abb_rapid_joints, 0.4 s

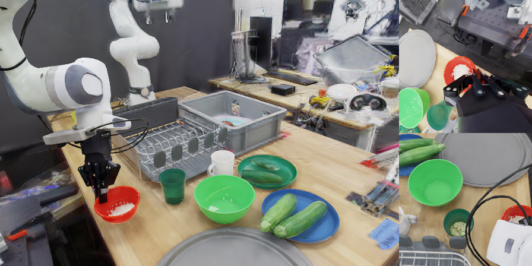R joints 12 12 6 -151 -29 139 15, 321 58 80, -22 -39 -89, -49 84 -24, 6. Camera 238 -529 493, 51 75 -42, 81 -58 -5
MoveAbsJ [12.3,12.4,5.8,-150.8,-29.0,139.3,15.1], vmax, fine, tool0;
g_MoveTo 6.3;

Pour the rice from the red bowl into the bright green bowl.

MoveAbsJ [3.3,0.1,1.3,-151.3,-10.4,140.5,-13.9], vmax, fine, tool0;
g_MoveTo 0.1;
